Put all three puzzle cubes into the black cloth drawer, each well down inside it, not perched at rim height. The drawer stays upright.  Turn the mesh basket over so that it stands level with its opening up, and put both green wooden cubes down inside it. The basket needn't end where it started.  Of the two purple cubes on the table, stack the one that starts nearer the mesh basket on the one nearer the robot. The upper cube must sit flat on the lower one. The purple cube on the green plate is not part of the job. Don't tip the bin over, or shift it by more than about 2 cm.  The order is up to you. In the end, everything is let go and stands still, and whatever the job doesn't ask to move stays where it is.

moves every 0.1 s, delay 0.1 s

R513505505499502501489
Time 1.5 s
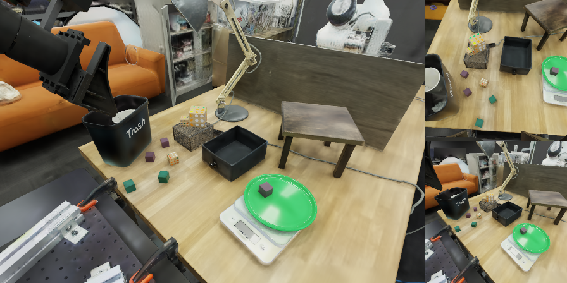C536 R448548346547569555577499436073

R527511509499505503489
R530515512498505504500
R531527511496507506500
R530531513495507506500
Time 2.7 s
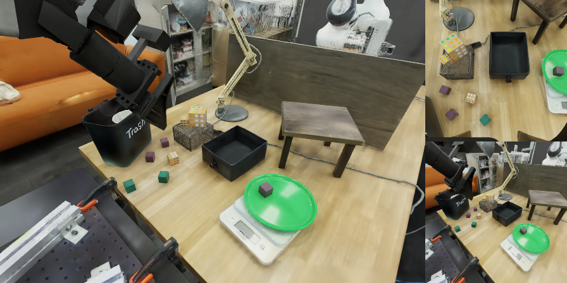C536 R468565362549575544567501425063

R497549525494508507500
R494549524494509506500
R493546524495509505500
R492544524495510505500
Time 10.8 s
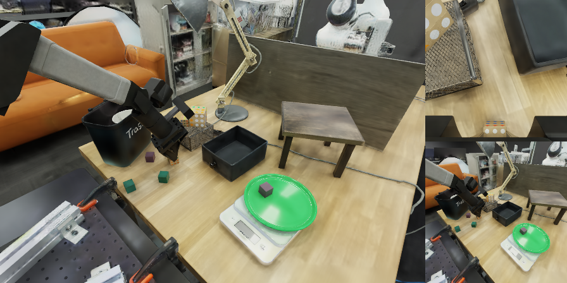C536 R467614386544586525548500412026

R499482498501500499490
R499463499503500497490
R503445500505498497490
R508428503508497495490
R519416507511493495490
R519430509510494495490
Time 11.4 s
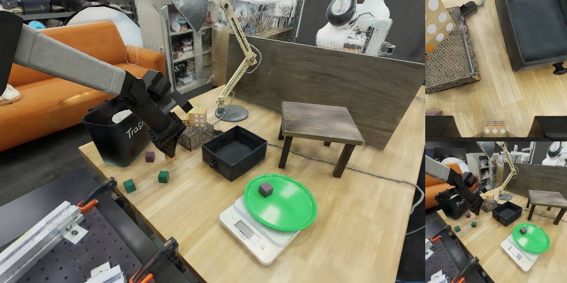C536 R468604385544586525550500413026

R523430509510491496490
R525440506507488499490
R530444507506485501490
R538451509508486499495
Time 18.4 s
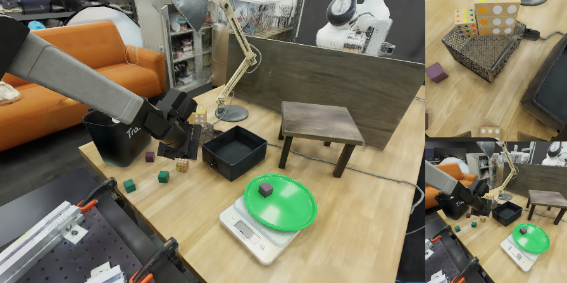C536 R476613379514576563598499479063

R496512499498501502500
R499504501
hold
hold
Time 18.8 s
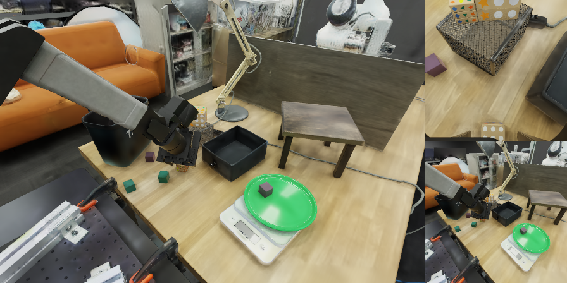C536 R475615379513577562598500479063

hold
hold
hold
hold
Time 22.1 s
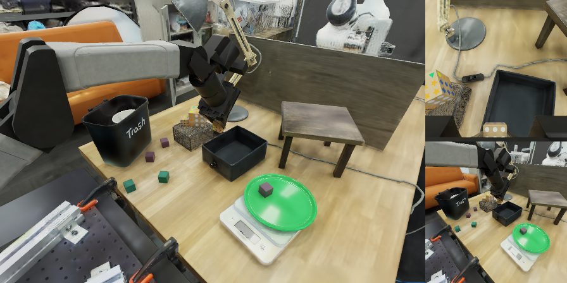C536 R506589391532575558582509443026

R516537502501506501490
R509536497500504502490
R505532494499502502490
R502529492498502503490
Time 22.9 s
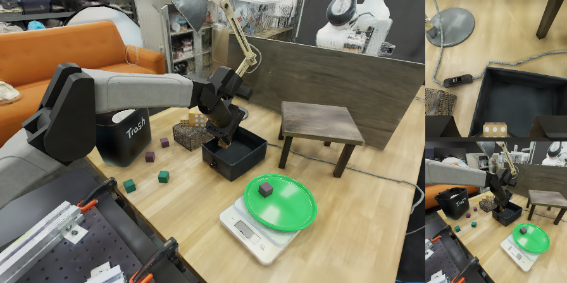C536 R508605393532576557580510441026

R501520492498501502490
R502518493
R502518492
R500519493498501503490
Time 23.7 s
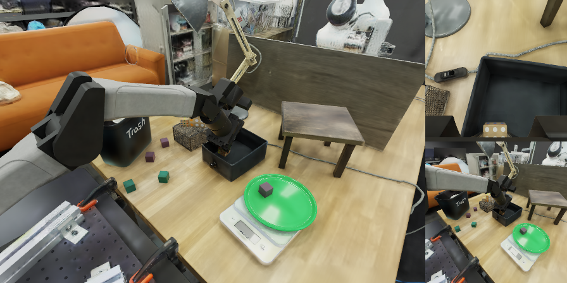C536 R508610392532576556580510440026

R502507494
R501508493
R501508493
R500508494
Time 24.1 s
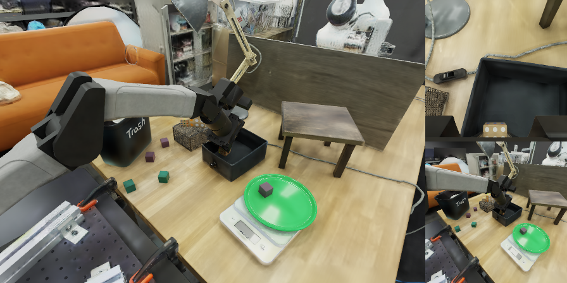C536 R508611392532576556580510440026

R499504496
R500502498
R500501498
hold
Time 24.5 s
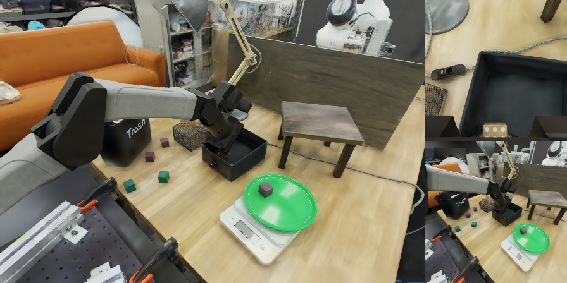C536 R508612392531577555579511440026

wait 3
R501499499500500500516
R501499499500500500516
R501499499500500500515
hold
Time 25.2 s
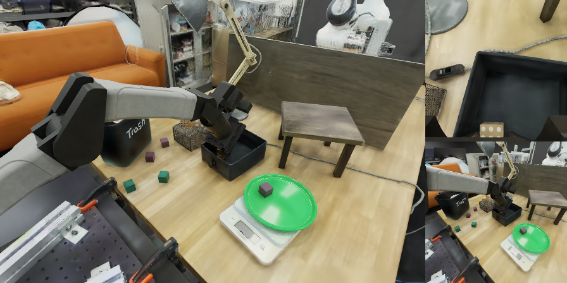C536 R508612391532577555579511440043

hold
hold
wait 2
R498481499
R497463498501499499500
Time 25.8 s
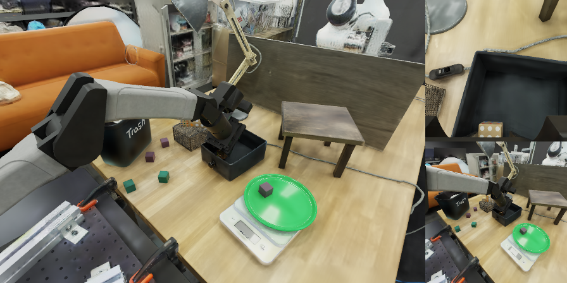C536 R507613391530579554579511440041

R499441499503499496500
R503419502506498493500
R507422505508499491500
R505414505508499491500
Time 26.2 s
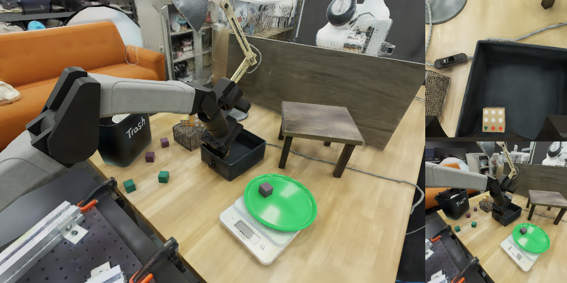C536 R504604388528581552579512439041

R499411501507499492500
R499427502506499493500
R495424502509493491500
R486422499510488492500
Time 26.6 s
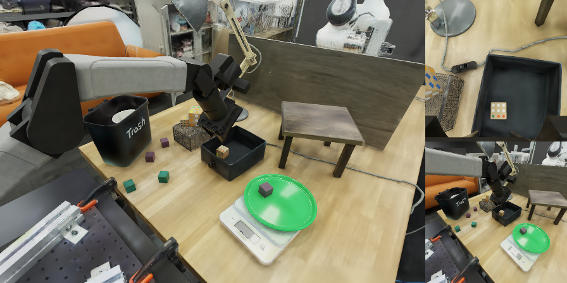C536 R503592387529580553579512440041

R473418497510484492500
R467416498512482491500
R464431509511482491500
R462447520510482492500
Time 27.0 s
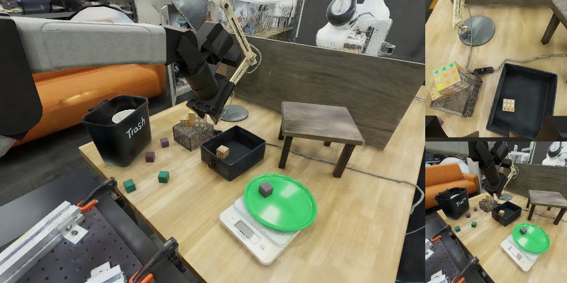C536 R495571385525573564587512453041

R461462526509483493500
R464485534507483495533
R473498538506484495533
R482506538506486495519
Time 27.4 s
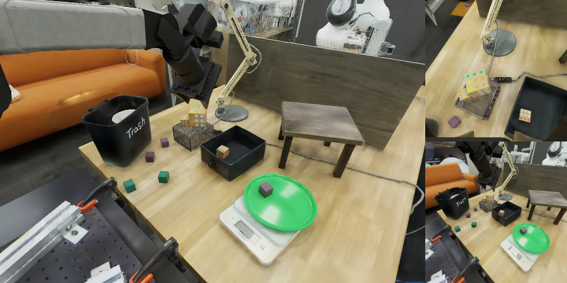C536 R486568395519567572594510466075

R489511529504489497500
R493523530503490498500
R496523533505489497500
R498516535506489495500
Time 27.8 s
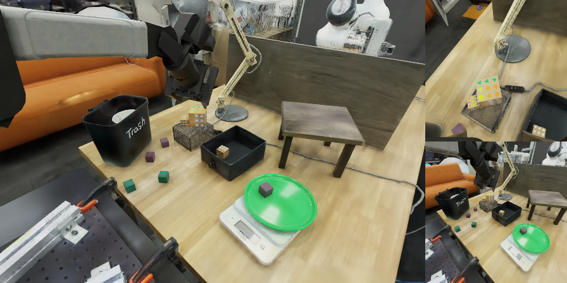C536 R485578402514566574596511473074

R495503527506491496500
R496497526506491495500
R497494525506492495500
R498497526506492495500
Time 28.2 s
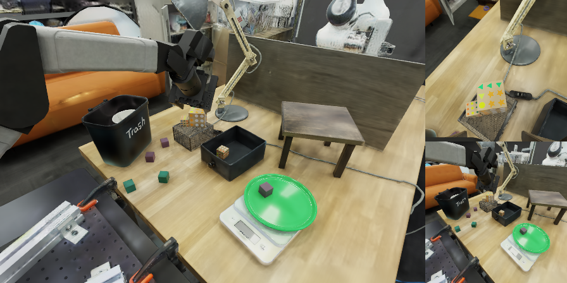C536 R485581407511564576597510478074

R496501523505492496500
R495501521504493496500
R496499519504493496500
R497496519505494496500
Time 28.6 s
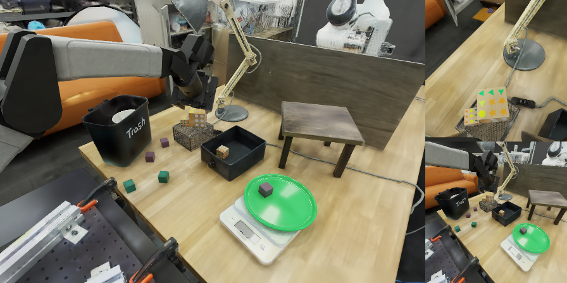C536 R485584411509563577598509482074

R497495519505494496500
R496496518505494496500
R495495517504494496500
R495494514504495497500
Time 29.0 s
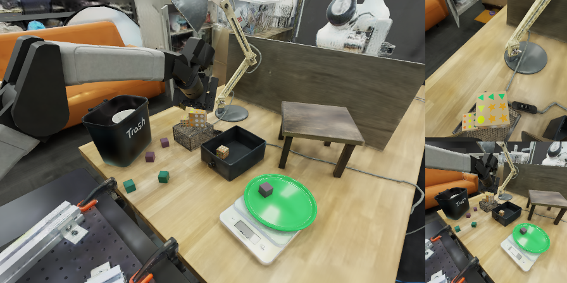C536 R486585412508562578598508483074

R495492513504495497500
R495492511503496497500
R496492511503496497500
R496492511503496497500
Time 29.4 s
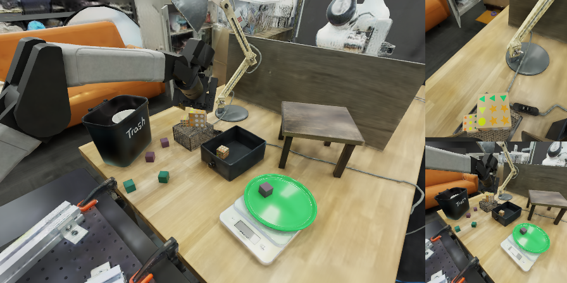C536 R485585413507561579598508484074

R496493509503497498500
R497496506502498499500
R499499502
hold
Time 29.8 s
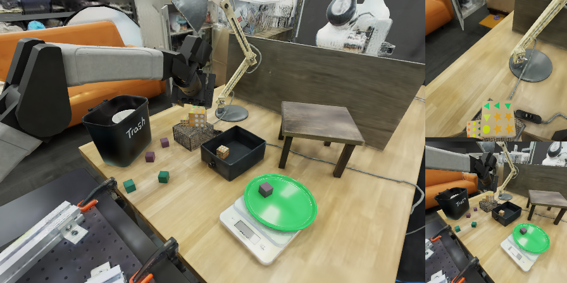C536 R484583416506559581599507488074

hold
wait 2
R503505504501501499500
R505510508502502498500
R505515510501502498500
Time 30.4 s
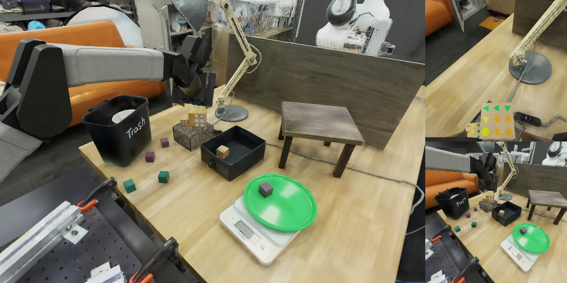C536 R486584418508556583599504488074

R503520511500503499500
R502520512500503499500
R501516511501503499500
R501509508501503499500
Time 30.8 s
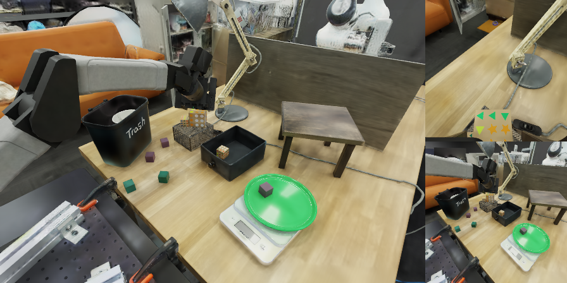C536 R486590422508555583599502488074

R501505505501503499500
R501507504
R500511503499503501500
R498514503499502501500
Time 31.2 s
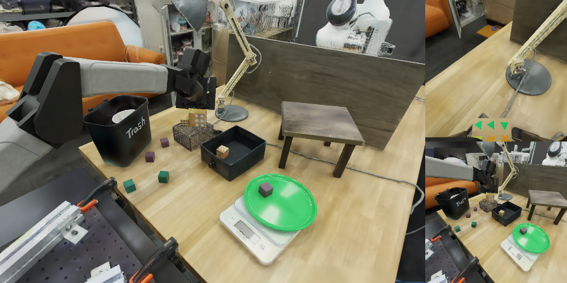C536 R487590424510552585599500488074

R498511504
R497507503500501501500
R497507503500501500500
R498507502
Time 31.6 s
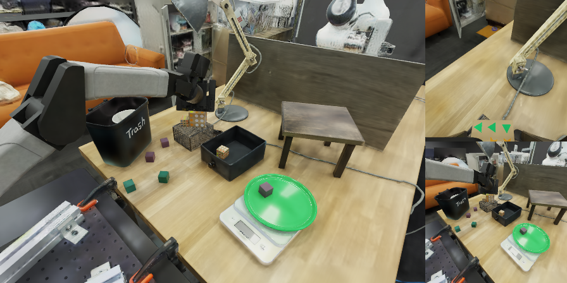C536 R487591426510550586599498489074

R497509499
R496510498498501503500
R497510498498501503500
R497510498498501502500
R497509498498501502500
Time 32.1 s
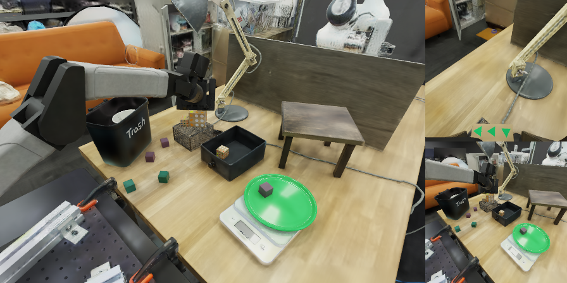C536 R487591426510550586599498489074

R497507498498501502500
R497507498498501502500
R498507498
R499506497
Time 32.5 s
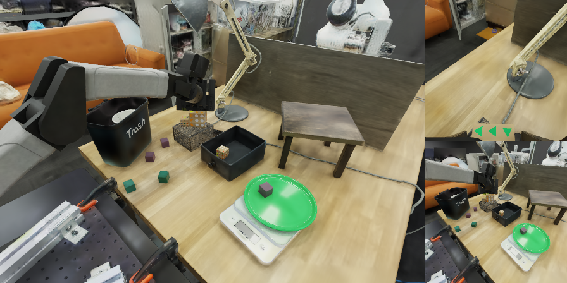C536 R486591426510550586599499489074

R499506497
R499506497
R500505497
R500502499
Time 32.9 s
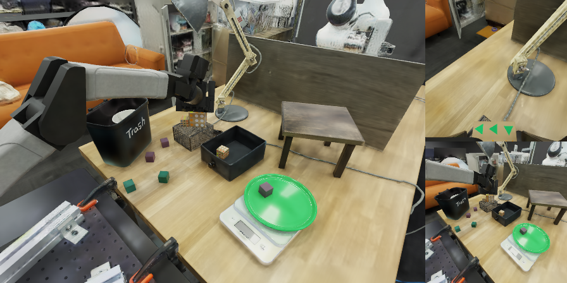C536 R486593426510551585599500488074

hold
hold
R500500500500500500460
R500500500500500500460
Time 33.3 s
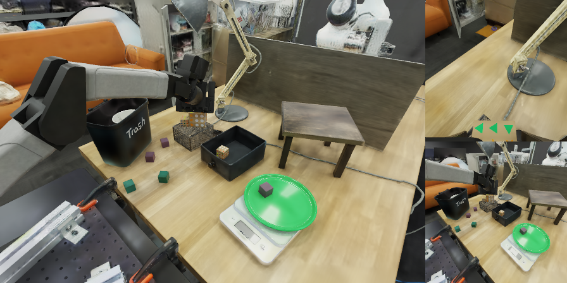C536 R486593426510551585599500488055

R500500500500500500460
R500500499500500500460
R500500500500500500460
R500500499500500500460
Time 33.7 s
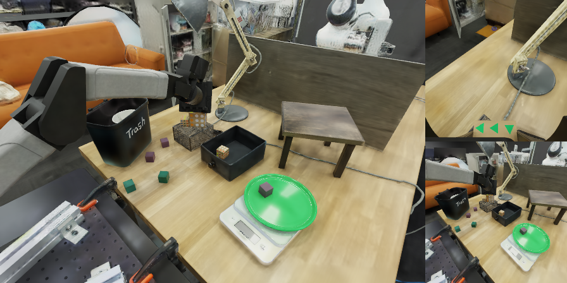C536 R486593426510551585599500488052

R500480499502500499490
R499460498504500497490
R508446488504504497490
R519434478506508496490
R528428471507514495490
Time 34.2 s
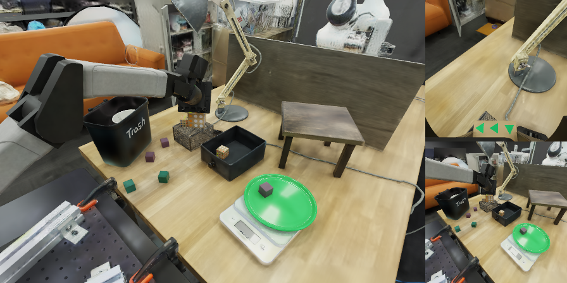C536 R485592422511554583599502486052

R527431479508512494490
R524434488509509493490
R524436485509511493490
R521441481508512494490
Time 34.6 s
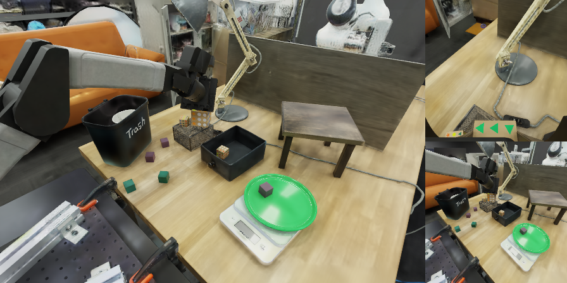C536 R491586416520553582597501476052

R526441475508516495490
R535439470509519494490
R532441476509515494490
R530443478508514494490
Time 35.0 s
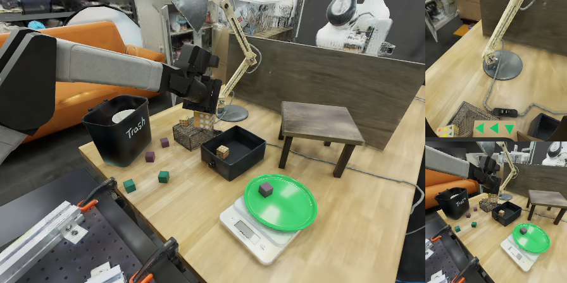C536 R496584409531554578593502462052

R533451481507514494490
R538459481507516495490
R543463482507517495490
R550468482507520495490
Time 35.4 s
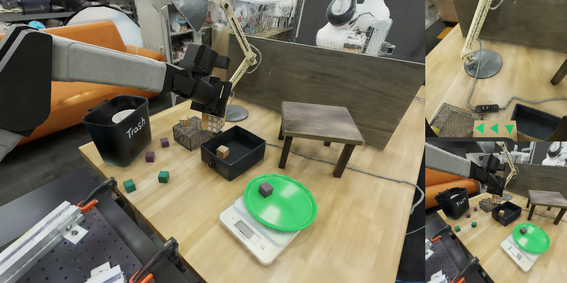C536 R503584403540554573587503450052

R555472485507521494490
R550479489506519495490
R543495491505517496490
R538506493505516497490
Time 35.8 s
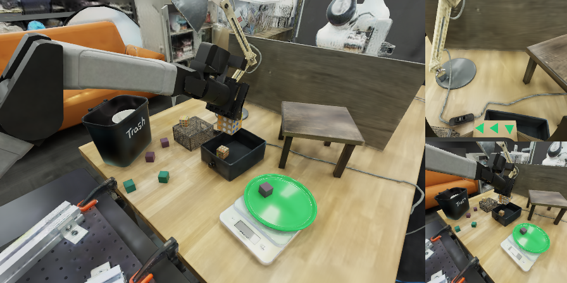C536 R517586399556552564575503434052

R535506495505513496490
R527508496505509496490
R521505497505506496490
R516503498504503496490
